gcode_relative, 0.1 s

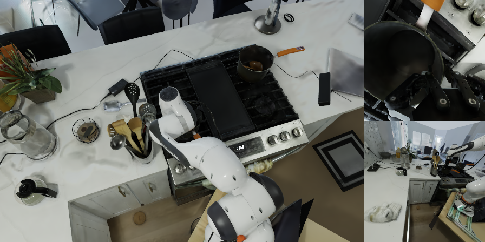R 457 -262 128, 1 -9 -100, 6 99 -9, 28. Camera 138 176 1236, 25 -39 -89, -85 -53 0

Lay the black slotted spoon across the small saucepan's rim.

G91 G1 X-0.8 Y-0.4 Z9.9 A0.0 B-0.1 C-0.1 S42.0
